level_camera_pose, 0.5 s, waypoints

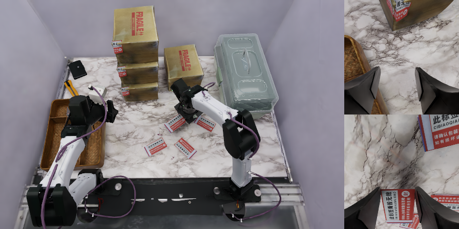R 67 917 465, 11 96 27, 63 14 -76, 52. L -273 832 453, 32 49 81, 94 -11 -31, 53. Camera 982, 1 89 46, 100 -1 0
R517729366511596527563514424052 L432708363532549581594489469053

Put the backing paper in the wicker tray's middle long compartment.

R510715373487586550565545439046 L453705358544538581590486458054
